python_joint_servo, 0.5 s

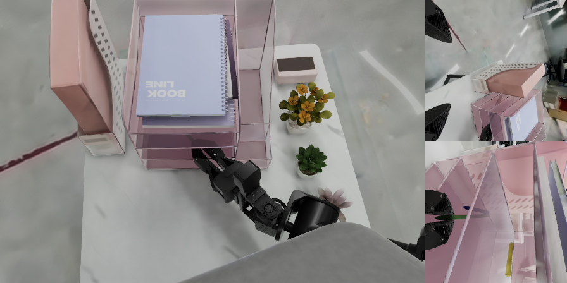R joints -27 -29 75 -82 -38 -17 -24, 494 33 86, 82 53 -21, 54 -84 -1, 7. L joints 25 26 73 -153 -5 78 -95, 265 448 373, 75 -29 -59, -36 -93 -1, 92. Camera 142 33 885, 41 -4 -91, -11 -99 0
right.servo_j([-0.476, -0.510, 1.315, -1.433, -0.667, -0.297, -0.411])
right.gripper.move(0.007)
left.servo_j([0.439, 0.457, 1.269, -2.666, -0.081, 1.356, -1.662])
left.gripper.move(0.092)

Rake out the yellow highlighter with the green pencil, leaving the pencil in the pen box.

right.servo_j([-0.512, -0.556, 1.318, -1.518, -0.712, -0.201, -0.394])
right.gripper.move(0.000)
